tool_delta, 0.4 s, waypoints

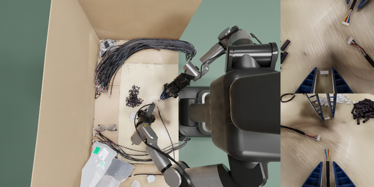R 174 1083 77, -60 57 -56, -68 0 73, 17. L 70 1082 -17, 20 86 46, 91 1 -41, 24. Camera 1096, 1 100 10, 100 -1 0

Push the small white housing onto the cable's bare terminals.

R500501506500500499499 L498500499500517499501
